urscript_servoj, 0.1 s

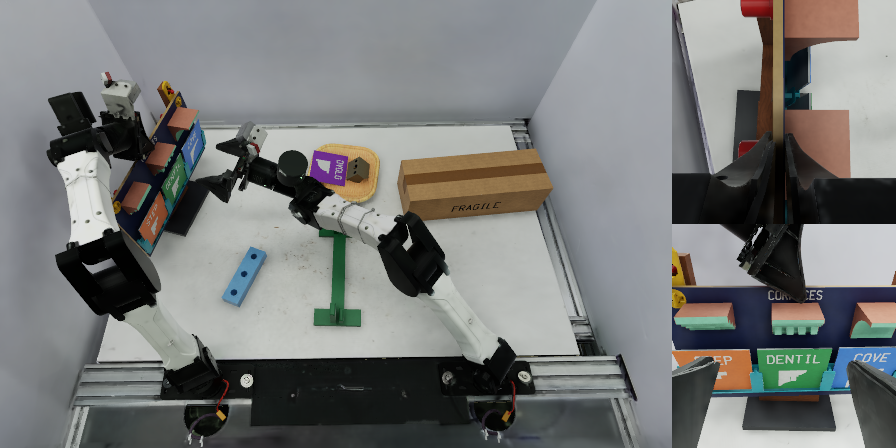R joints 49 143 121 38 -23 7, 405 282 271, 27 92 27, 96 -28 -1, 89. L joints 24 107 107 -42 31 23, 476 445 256, 79 -19 -58, -23 -97 0, 7. Camera -161 5 959, 51 1 -86, -1 -100 -2
servoj([0.8628, 2.5005, 2.1092, 0.6712, -0.4013, 0.1237]) # right
rq_move(1) # right
servoj([0.4251, 1.8683, 1.8703, -0.7272, 0.5366, 0.4075]) # left
rq_move(234) # left

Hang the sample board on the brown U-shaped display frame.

rq_move(0) # right
servoj([0.4353, 1.8848, 1.8922, -0.7507, 0.5689, 0.4423]) # left
rq_move(255) # left
